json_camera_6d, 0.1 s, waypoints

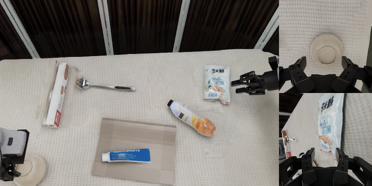R 405 -24 948, -74 17 65, 63 52 58, 46. L -396 224 757, 0 51 86, 5 86 -51, 76. Camera 878, 0 -51 -86
{"right": {"position": [0.405, -0.024, 0.948], "rotation": [0.236, -0.835, 0.496, 0.627, 0.521, 0.579], "gripper": 0.046}, "left": {"position": [-0.396, 0.224, 0.757], "rotation": [0.998, -0.046, 0.030, 0.055, 0.859, -0.510], "gripper": 0.076}}

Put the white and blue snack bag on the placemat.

{"right": {"position": [0.403, -0.021, 0.946], "rotation": [0.238, -0.832, 0.501, 0.628, 0.525, 0.574], "gripper": 0.046}, "left": {"position": [-0.394, 0.224, 0.757], "rotation": [0.998, -0.050, 0.030, 0.058, 0.858, -0.510], "gripper": 0.076}}
